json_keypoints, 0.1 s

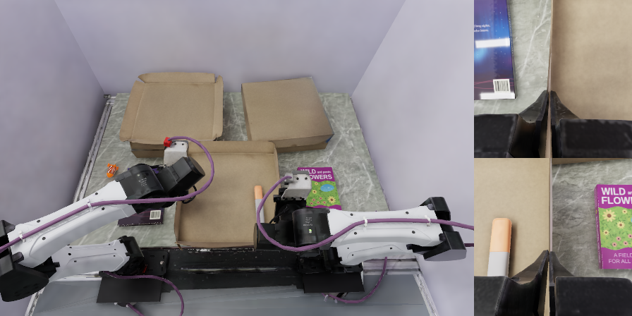R 143 -142 192, 90 -1 -44, 0 -100 2, 2. L 184 154 180, 64 2 -77, 0 -100 -2, 2. Camera -122 7 858, 51 -3 -86, -2 -100 2
{"right": {"points": [35.3, -140.9, 244.6, 143.2, -131.6, 191.7, 143.1, -153.2, 192.1]}, "left": {"points": [107.3, 152.4, 273.1, 183.6, 143.4, 180.2, 183.5, 165.1, 180.6]}}

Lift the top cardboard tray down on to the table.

{"right": {"points": [31.2, -129.7, 204.0, 139.5, -114.3, 153.7, 139.6, -134.2, 151.8]}, "left": {"points": [109.1, 141.0, 241.2, 190.4, 125.0, 153.9, 190.3, 144.9, 152.4]}}
